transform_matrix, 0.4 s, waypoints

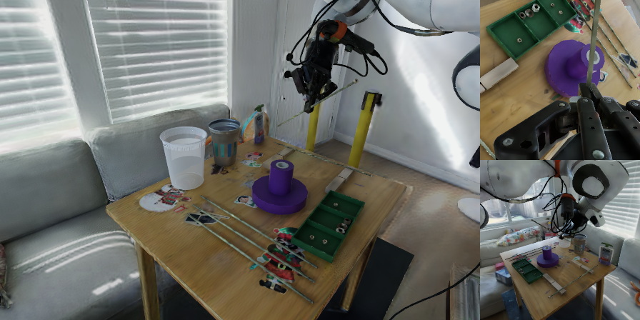R 550 -149 204, -10 64 -76, 74 56 38, 5. Camera 380 534 424, 41 -77 -48, -88 -48 2
matrix: -0.665 0.740 -0.098 0.550 0.524 0.557 0.644 -0.149 0.531 0.377 -0.759 0.204; gripper: 0.005

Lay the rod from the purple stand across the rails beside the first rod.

matrix: -0.901 0.430 -0.058 0.538 0.401 0.876 0.269 -0.198 0.166 0.219 -0.961 0.129; gripper: 0.000
